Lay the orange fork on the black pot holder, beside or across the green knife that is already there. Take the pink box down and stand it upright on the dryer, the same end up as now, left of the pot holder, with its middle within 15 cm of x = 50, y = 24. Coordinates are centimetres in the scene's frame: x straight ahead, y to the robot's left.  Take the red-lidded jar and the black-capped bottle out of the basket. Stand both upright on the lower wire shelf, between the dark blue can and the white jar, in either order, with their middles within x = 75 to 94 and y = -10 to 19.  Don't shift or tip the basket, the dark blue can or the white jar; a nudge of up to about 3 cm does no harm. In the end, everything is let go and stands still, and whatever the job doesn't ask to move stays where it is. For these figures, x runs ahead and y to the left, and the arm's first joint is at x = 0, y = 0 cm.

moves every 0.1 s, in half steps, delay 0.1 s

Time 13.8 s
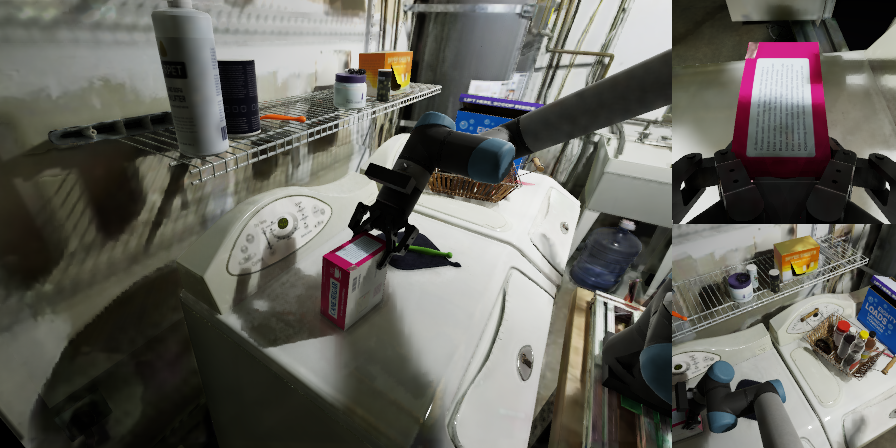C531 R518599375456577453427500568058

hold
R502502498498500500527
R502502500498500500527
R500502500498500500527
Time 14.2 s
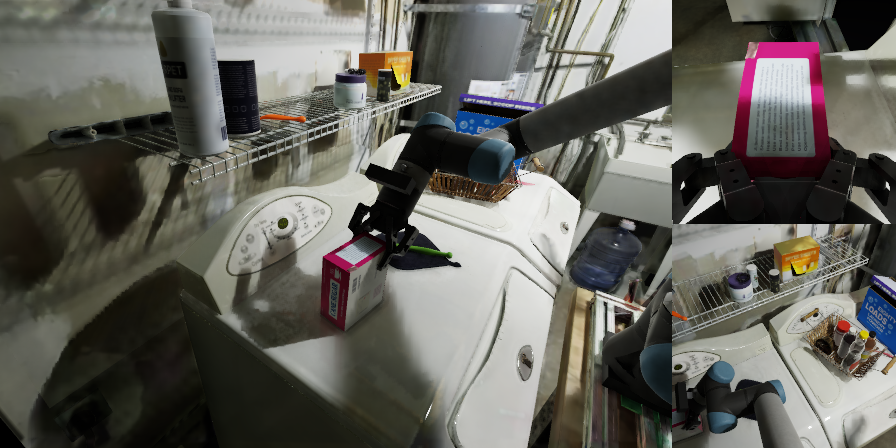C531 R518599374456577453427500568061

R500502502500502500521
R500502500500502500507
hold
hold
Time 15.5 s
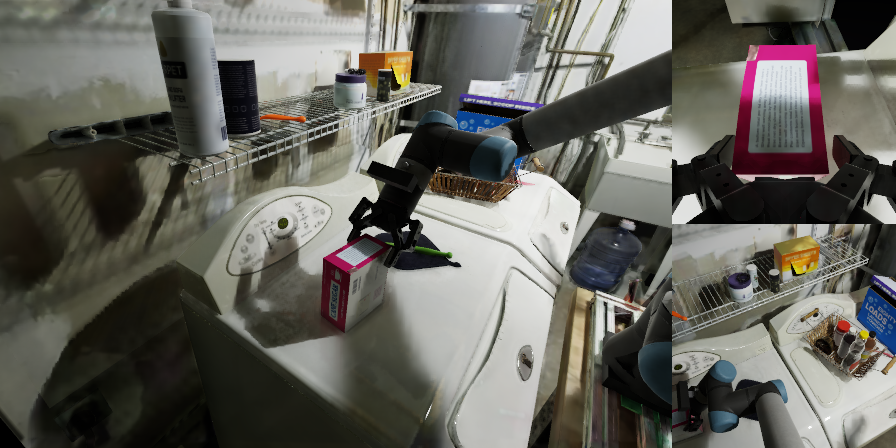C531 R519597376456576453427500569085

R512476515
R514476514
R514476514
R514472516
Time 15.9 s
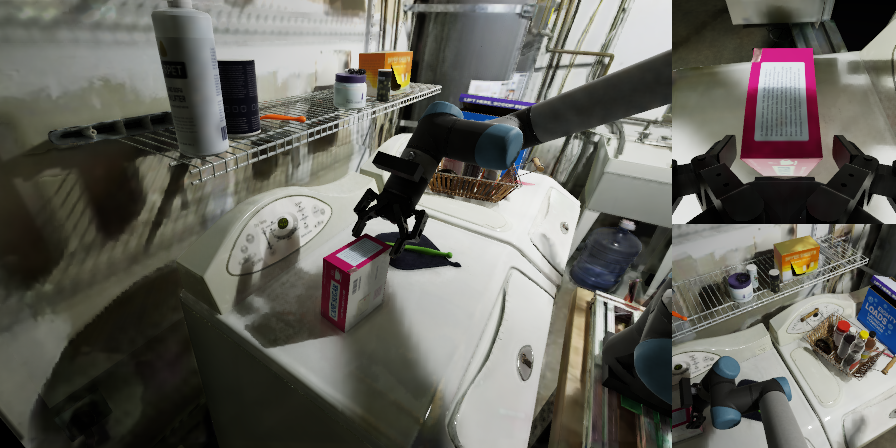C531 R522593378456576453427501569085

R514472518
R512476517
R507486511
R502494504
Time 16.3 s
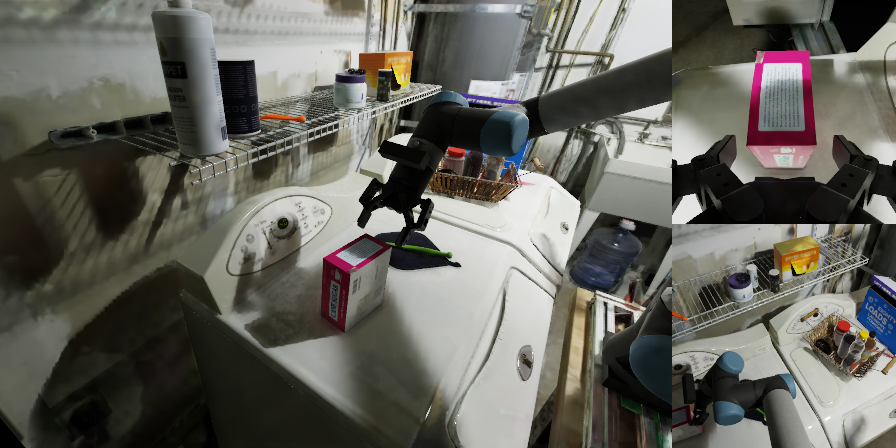C531 R524589380456576453428500569085

hold
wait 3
R491490511502502498500
R470464540507508495500
R440426575513518492500
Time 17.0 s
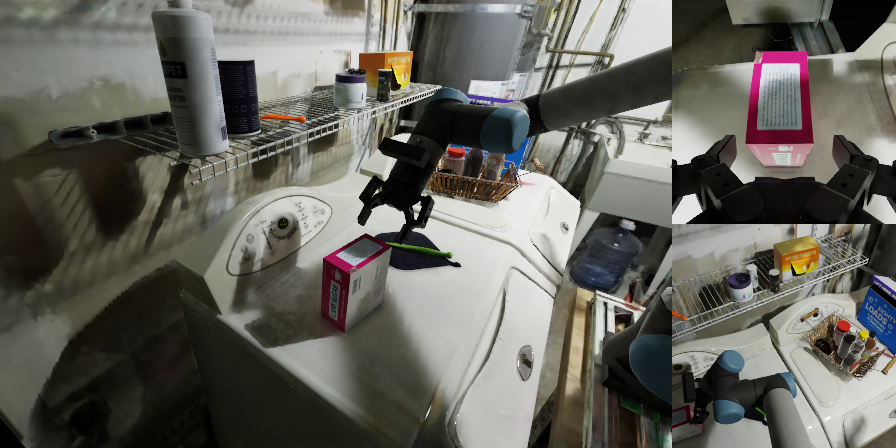C531 R523587382456577454428500570085

R415390603519530492500
R401362614521538491500
R400348610522542495500
R409348597520542500500
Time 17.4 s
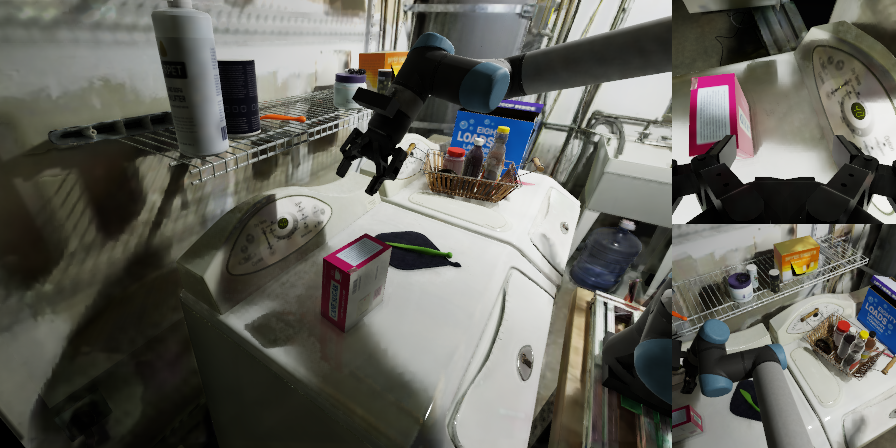C531 R511570398453583470440495580085

R428372573516536502500
R453414544510524503500
R478464517504510502500
R492494503
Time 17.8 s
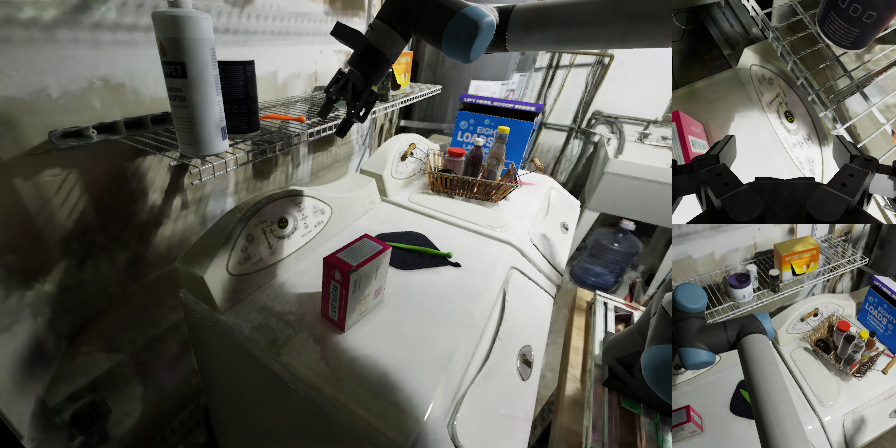C531 R497545413448585491460485590085

R496504498
R496504498
R498506498
R498506498
R498504498
hold
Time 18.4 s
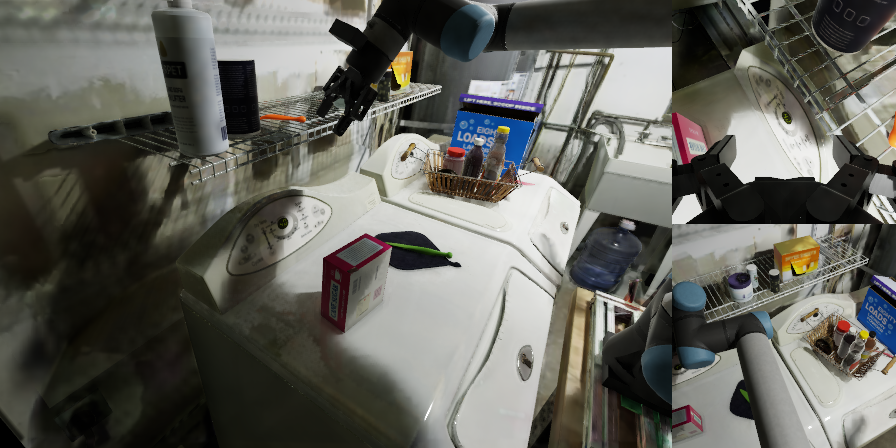C531 R496545413448585491460485591085

hold
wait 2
R493496509498504498500
R471488532496514496500
R445476563491526495500
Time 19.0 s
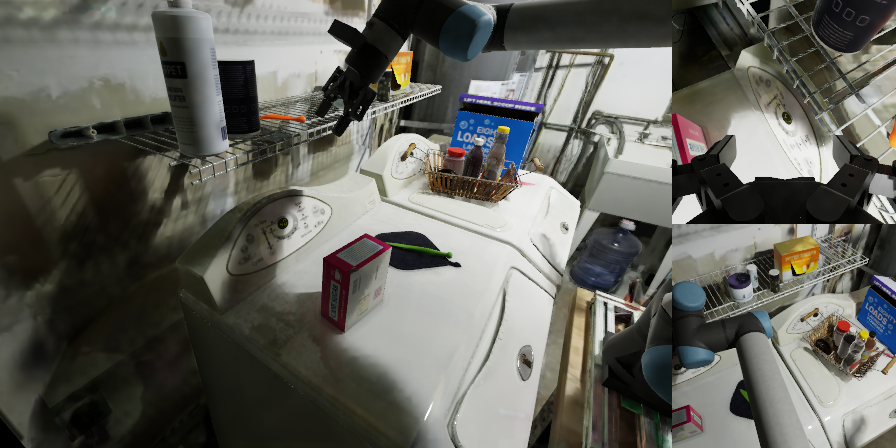C531 R495545414448585491462486591085

R424470587487538495500
R413468601485546496500
R413474601485548496500
R420480592488546497500
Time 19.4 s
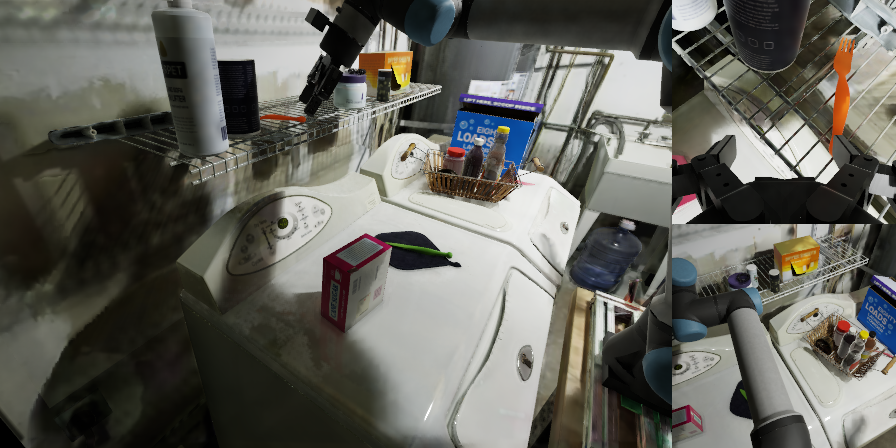C531 R484540427449586496480493598085

R438488572490538497500
R461494545494526499500
R484498520496512498500
R496502504
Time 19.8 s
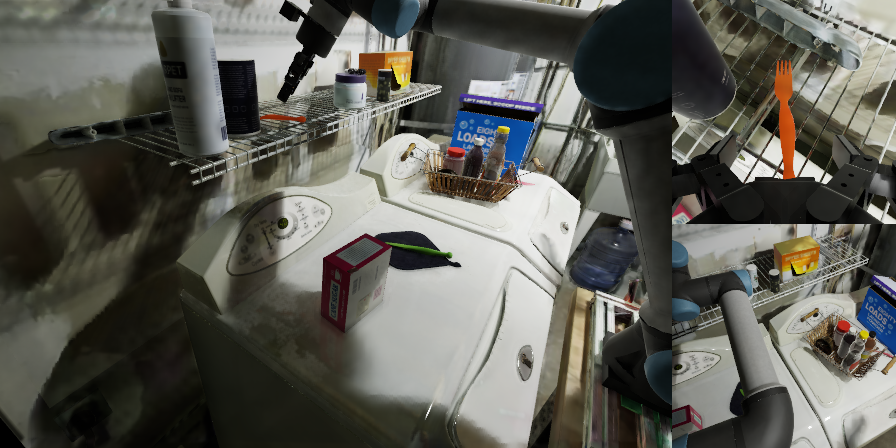C531 R472537442450587503506500600085

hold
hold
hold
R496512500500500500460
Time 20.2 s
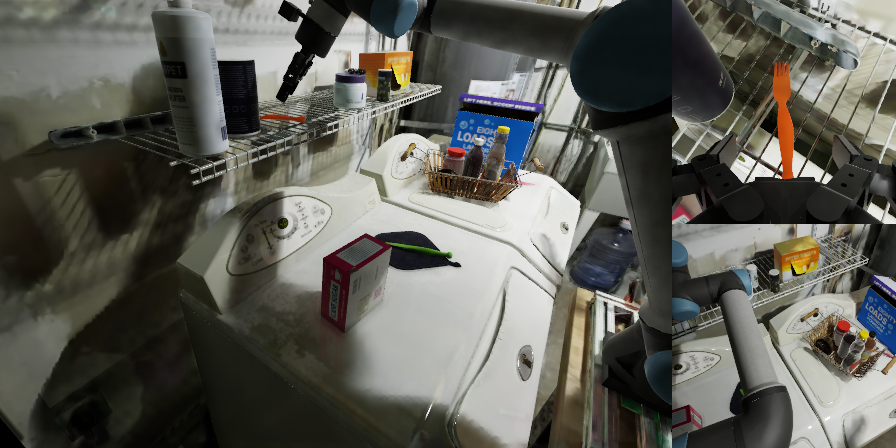C531 R471537442450587503506500600085

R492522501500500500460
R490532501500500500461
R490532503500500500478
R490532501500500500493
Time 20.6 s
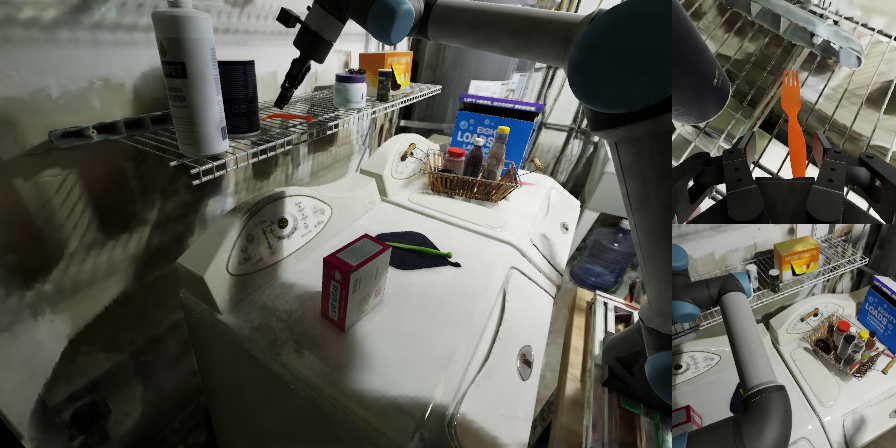C531 R470541442450587503506500600048

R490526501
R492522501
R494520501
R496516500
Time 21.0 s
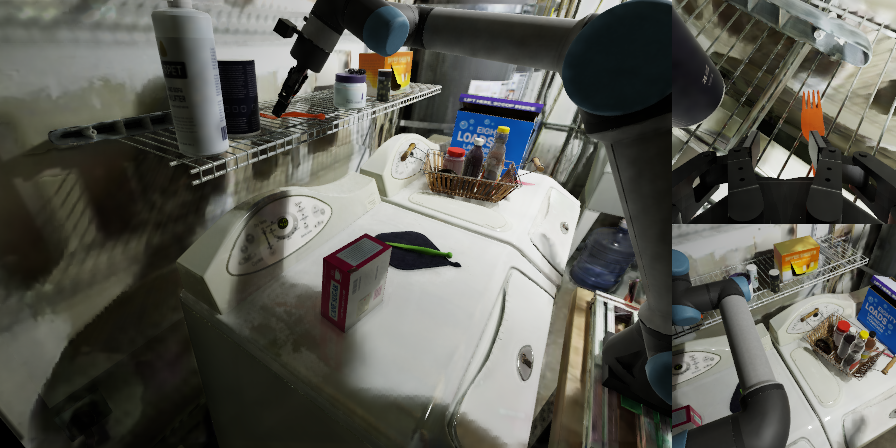C531 R468545443450586503506500600044

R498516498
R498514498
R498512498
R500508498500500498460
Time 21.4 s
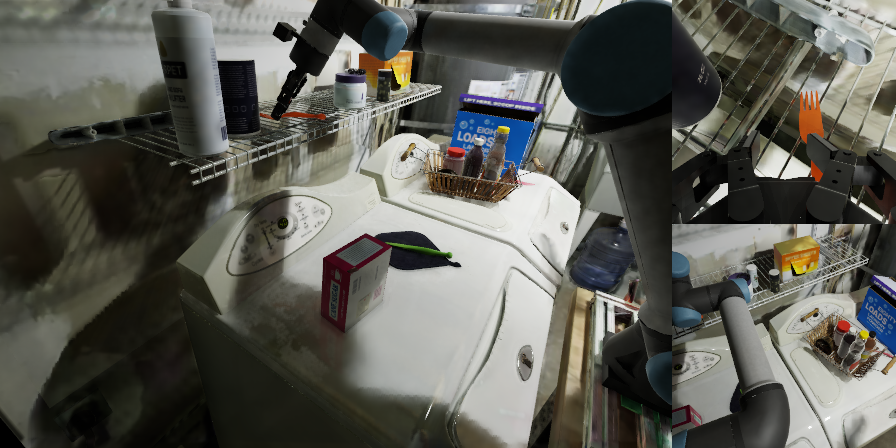C531 R468546443450586503506500600044

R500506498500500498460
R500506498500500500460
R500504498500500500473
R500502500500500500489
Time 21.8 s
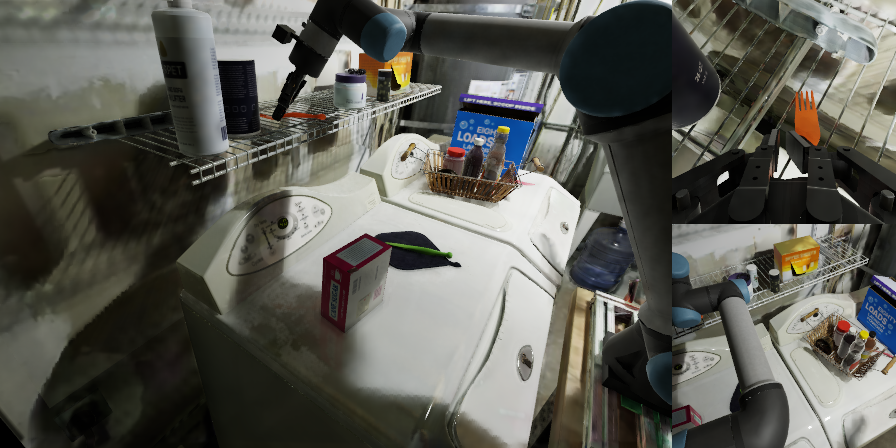C531 R468547443450587503506500600011

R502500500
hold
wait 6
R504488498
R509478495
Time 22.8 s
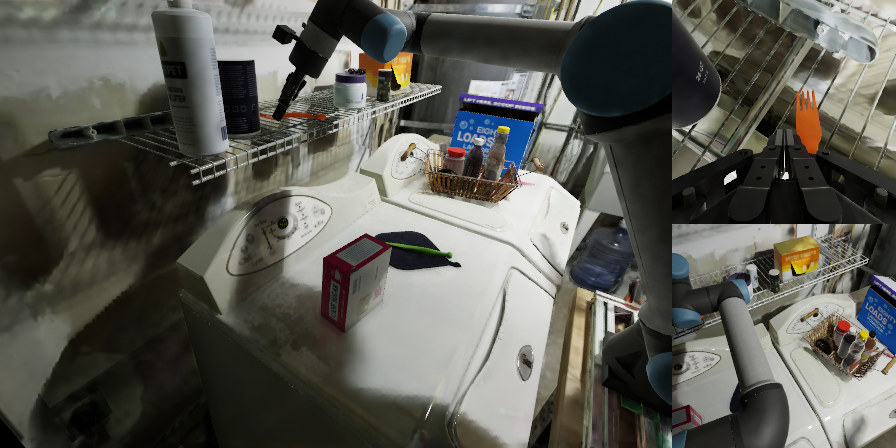C531 R468547442450587503506500600001

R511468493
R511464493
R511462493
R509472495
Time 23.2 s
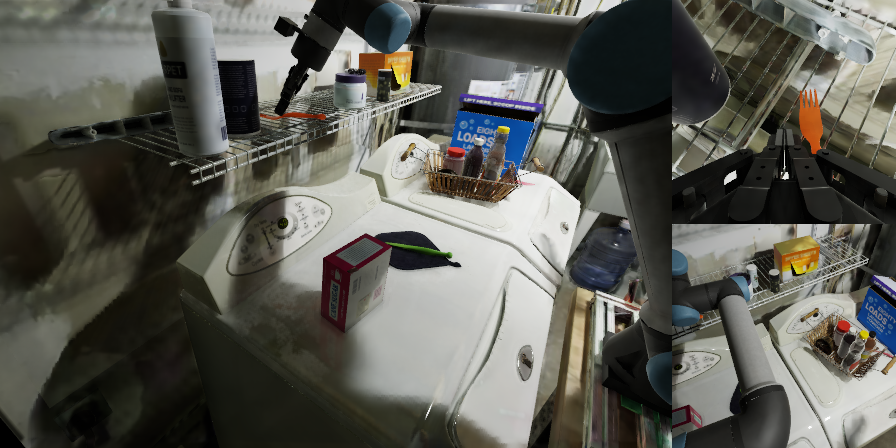C531 R470543441451587503506500600001

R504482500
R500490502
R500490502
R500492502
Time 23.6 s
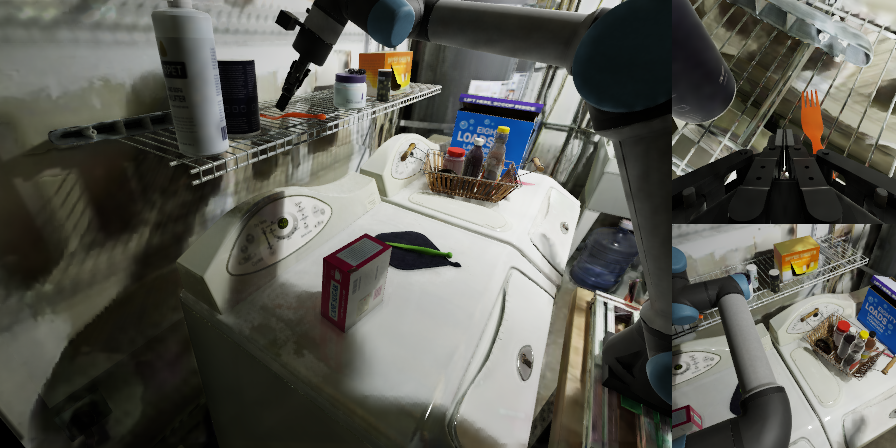C531 R470541440451587503506500600001

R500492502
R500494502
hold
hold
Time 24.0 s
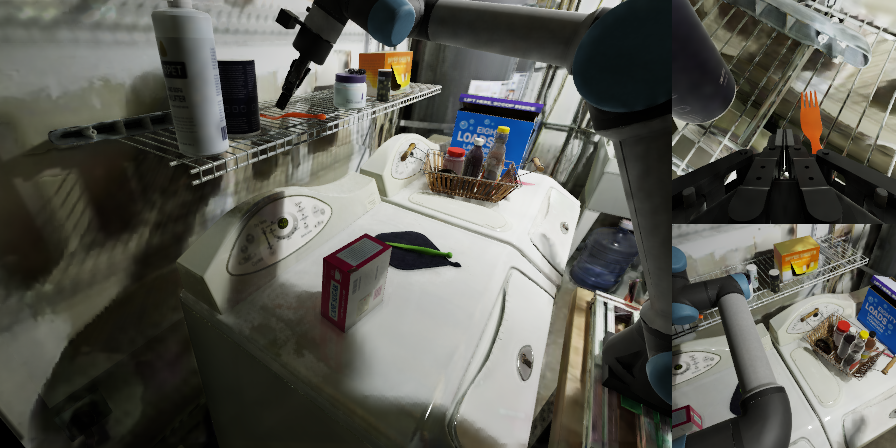C531 R470541440450587503506500600001

R500498500500500500540
R500498500500500500540
R500498500500500500540
R500500500500500500529
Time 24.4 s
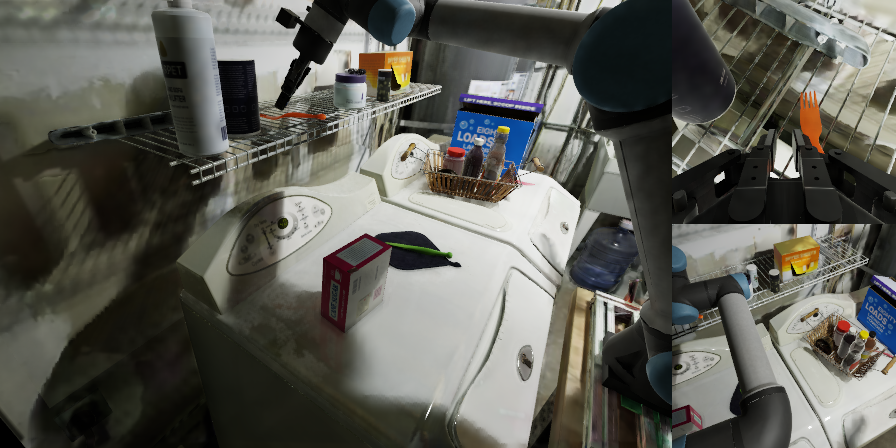C531 R470540440450587503506500600022

R500500500500500500516
hold
hold
hold
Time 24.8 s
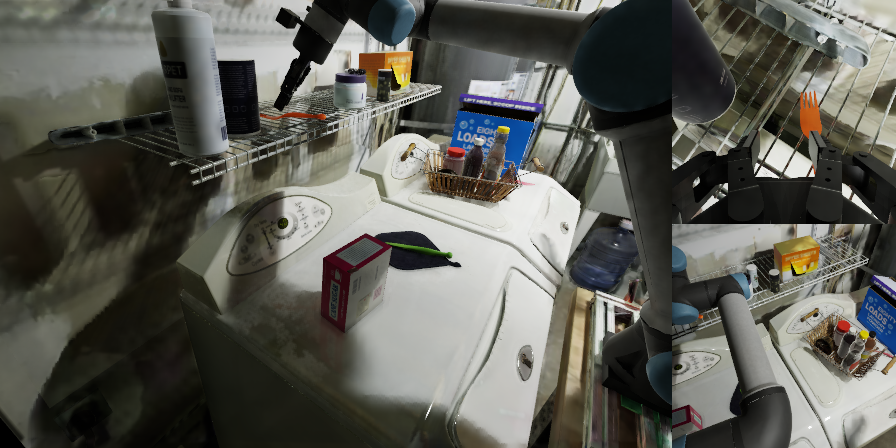C531 R470540440450587503506500600044

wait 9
R520494518
R558482550
R575478560
R551486538
R515498510
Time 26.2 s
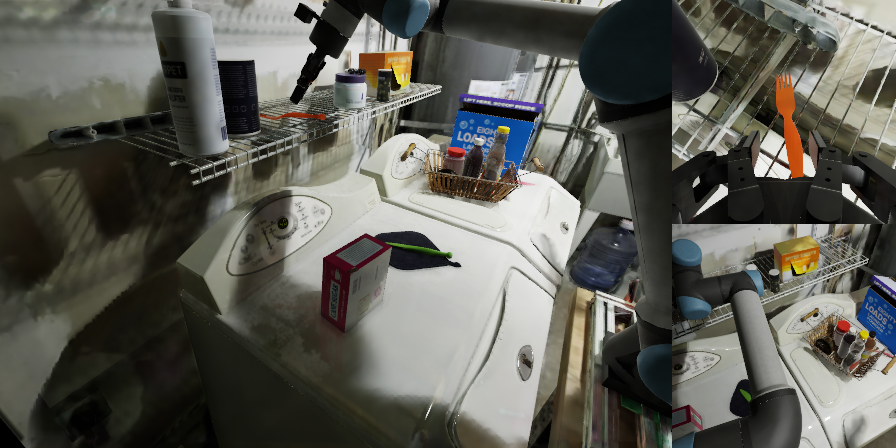C531 R479537448450587504506500600044

hold
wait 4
R494514501498496500500
R490524501
R488532503500492500500
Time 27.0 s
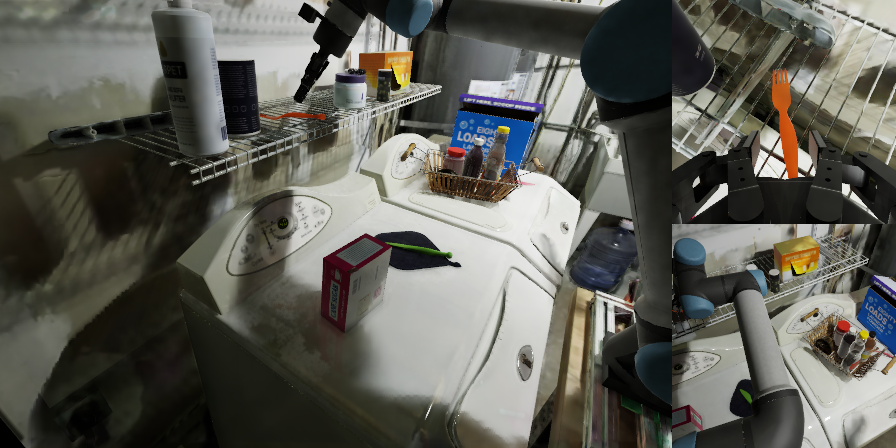C531 R480538449450587503505500600044

R488532503500494500500
R488532503500494500500
R488530503500496500500
R492522501
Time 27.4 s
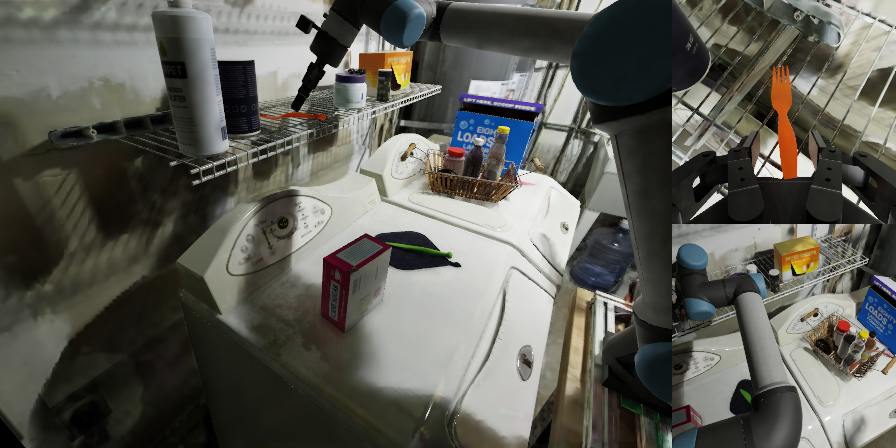C531 R478543449450587501502500600044

R492520501500496500500
R492518499
R492518499
R494514501500498500500
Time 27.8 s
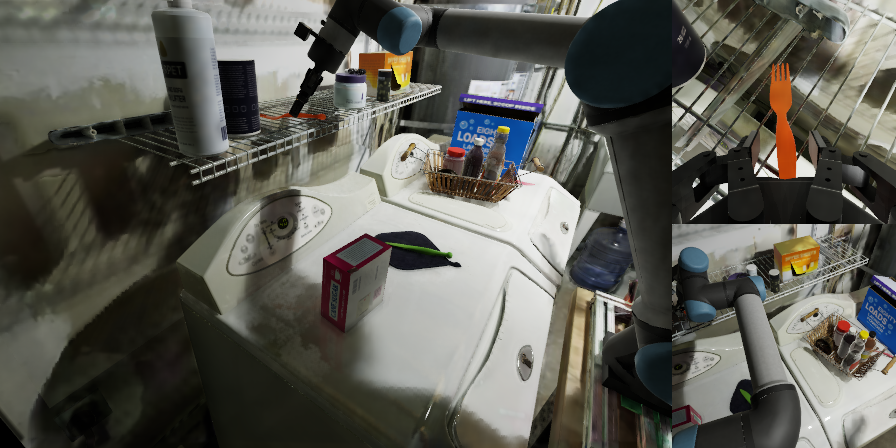C531 R477546450450587500500500600044

R496510500
R496508500
R498506500500498500460
R498504500500498500460
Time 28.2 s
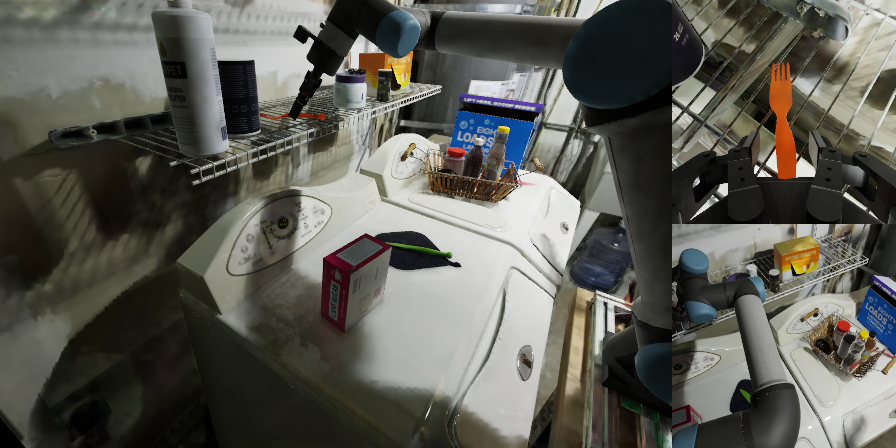C531 R476547450450587500499500600044

R498502500500500500460
R500504500498500498473
R500504500500500498483
R500504500500500500483
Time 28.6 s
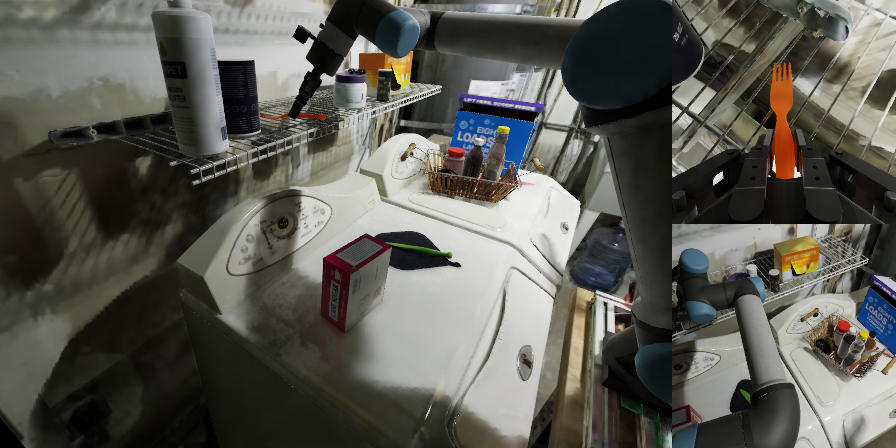C531 R476547450450587499499500600017

R500504500500500500483
hold
hold
hold
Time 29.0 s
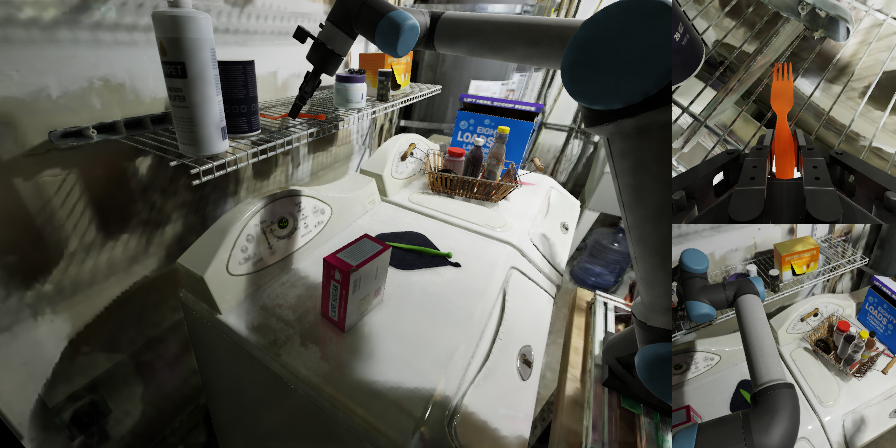C531 R476547450450587499498500600017

hold
R506492497
R509482495
R513472492
R513466492
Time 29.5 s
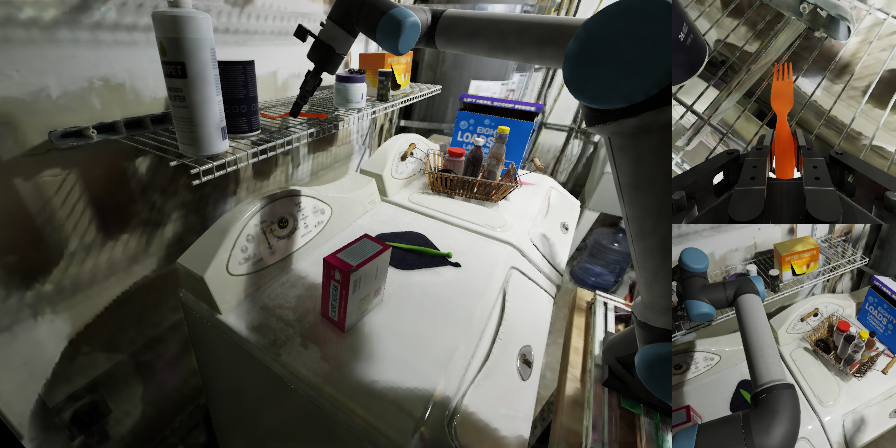C531 R477546449450587499498501600017

R513460492
R510468497
R506478499
R502486502
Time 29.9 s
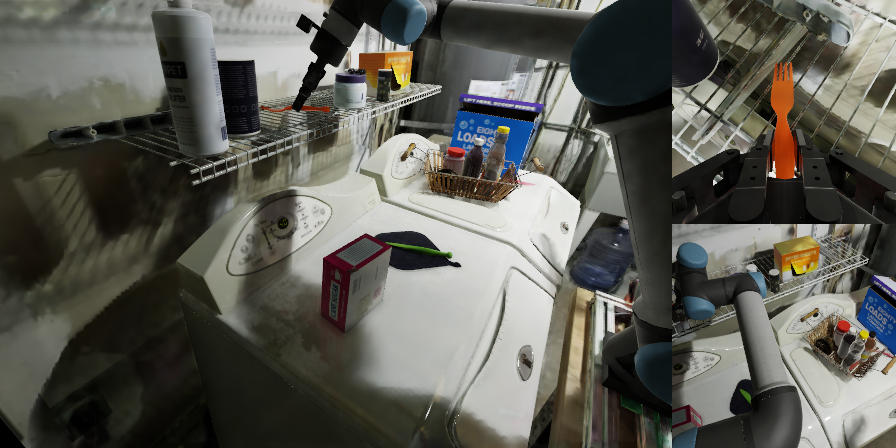C531 R479542448451587498498501600017

R502486500
R502488500
R502490500
R500492502
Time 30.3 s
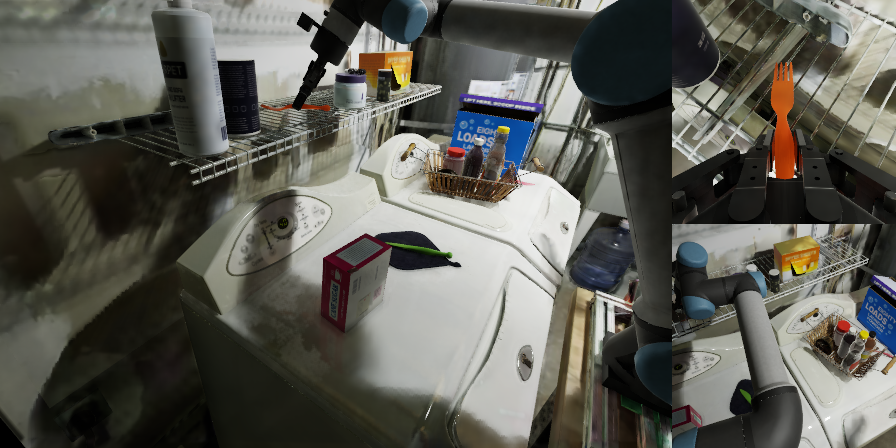C531 R479541448451587499499501600017

R500494500
hold
hold
hold
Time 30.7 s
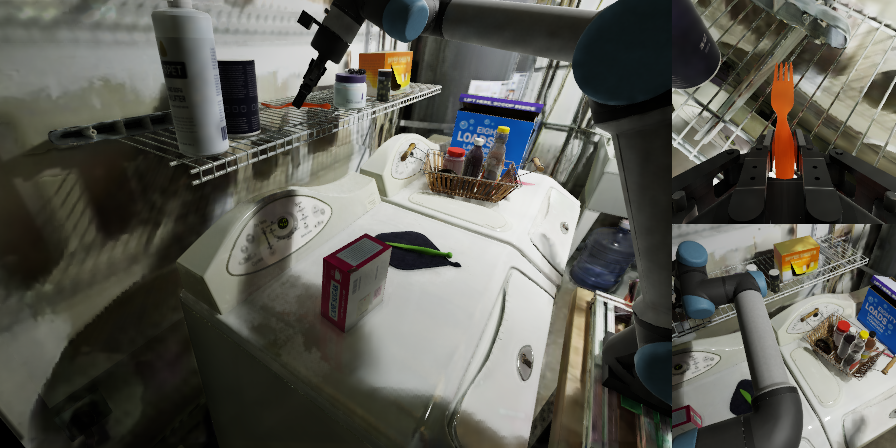C531 R479540448450587499499500600017

hold
R520498500500498500490
R572488496504492498490
R639482484505484495490
R687482466507476495490
R697492449505474495490
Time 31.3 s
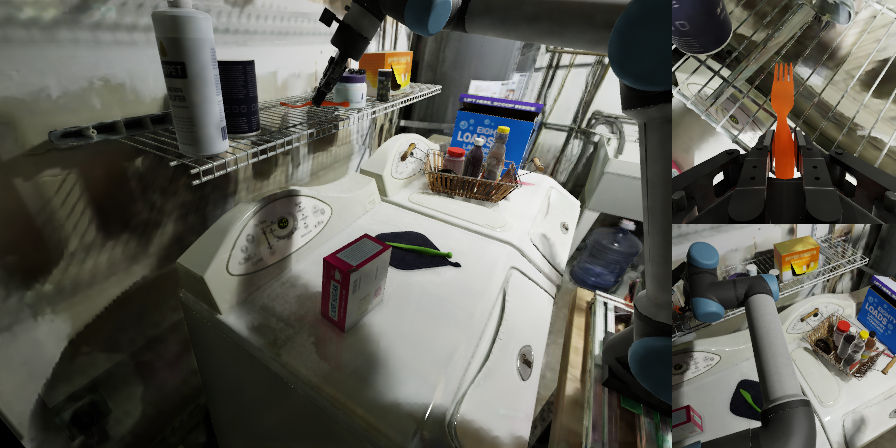C531 R495539446452588498492498600017

R673502444506478497490
R615508454504486498490
R554506476502494500490
R513504492
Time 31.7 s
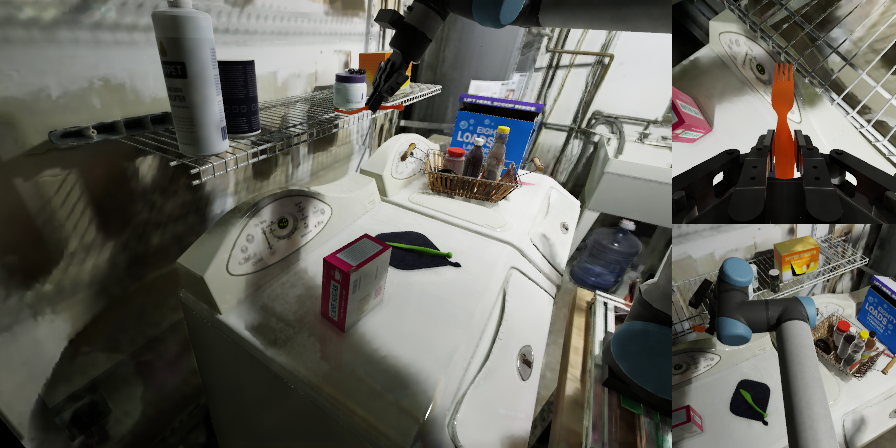C531 R522538437454589495480495598017

hold
hold
hold
R503514506
R510550519
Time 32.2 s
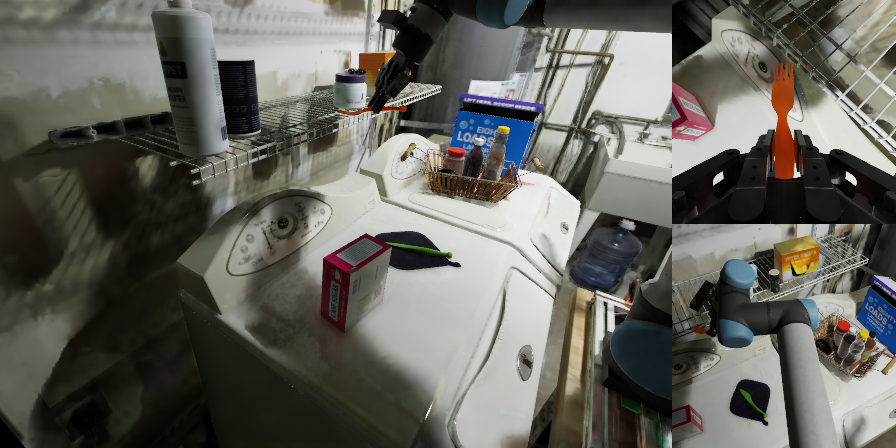C531 R523539437454588495480495598017

R520602534498502500490
R533654544496504500490
R547690543494506503490
R562710531494508503490
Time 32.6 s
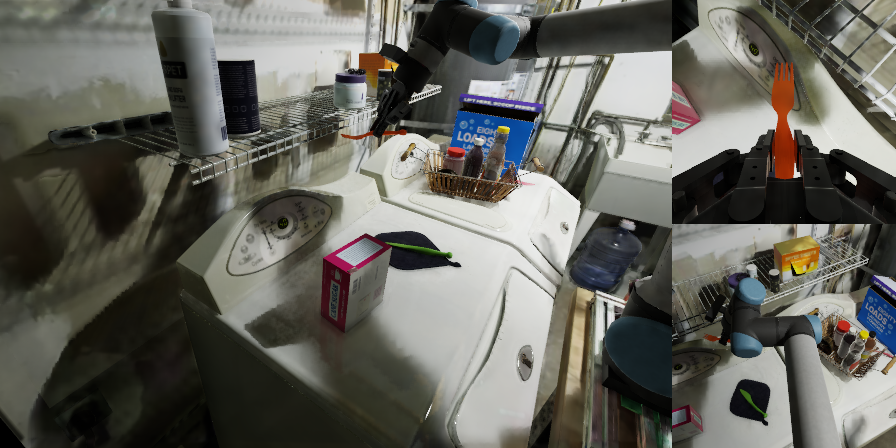C531 R527558443453588494481496598017

R574714513494508503490
R580704495496508500490
R580684477496506502490
R572654465496506502490
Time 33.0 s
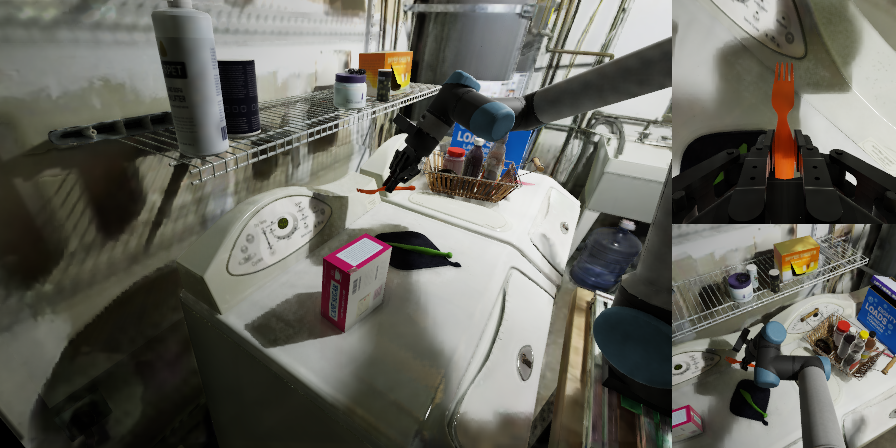C531 R540595445452587494486499599017

R558614465496504502490
R537570475
R517532488
R504510496
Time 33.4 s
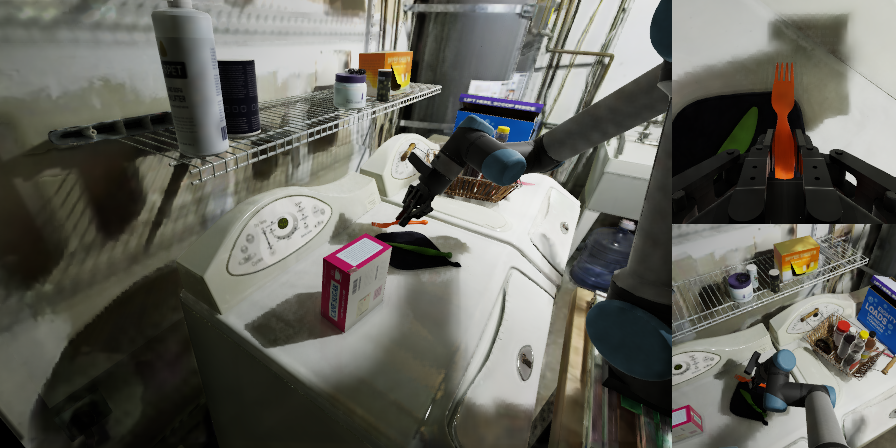C531 R550613439450587494488500599017

R500504498
R500504500
hold
hold
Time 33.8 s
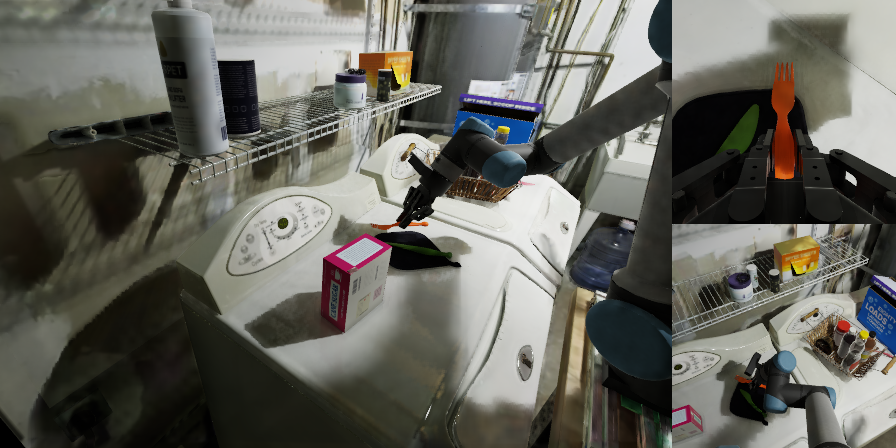C531 R550614439450587494488500599017

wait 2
R500512500
R500522500
R500528500500502500490
R500522500
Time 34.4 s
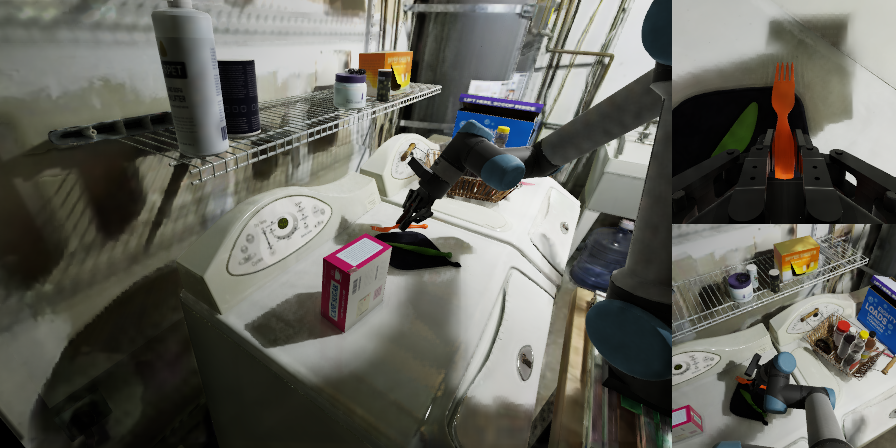C531 R550616439450587494488500599017

R500518498
R500514498
R500510498
R500506498
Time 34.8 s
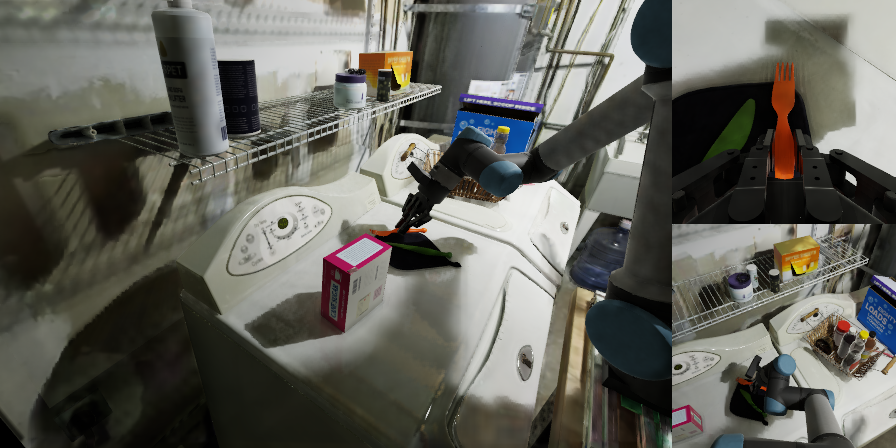C531 R550619439450587495489500599017

R500506498
R500504498500500500514
R500504498500500500512
R500502498500500500512
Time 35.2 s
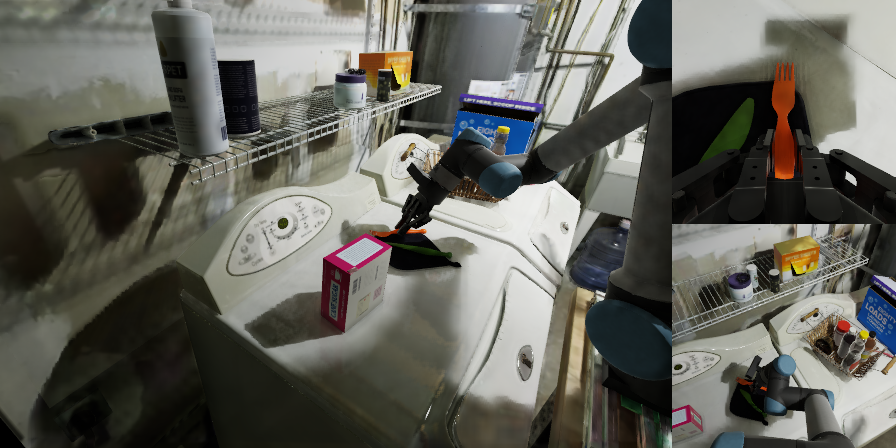C531 R550620439450587495489500599021

R500500498500500500505
hold
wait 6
R504488500
R506476501
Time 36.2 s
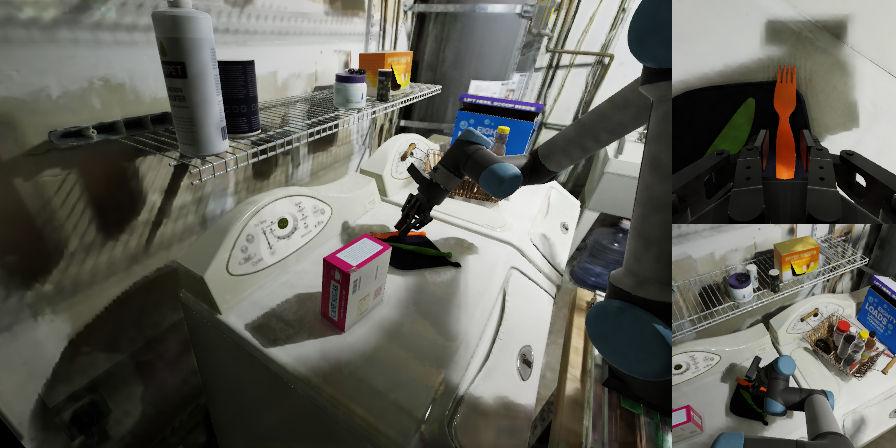C531 R550620439450587495489500599029

R508468501
R508468503
R506472503
R507472505500500500522
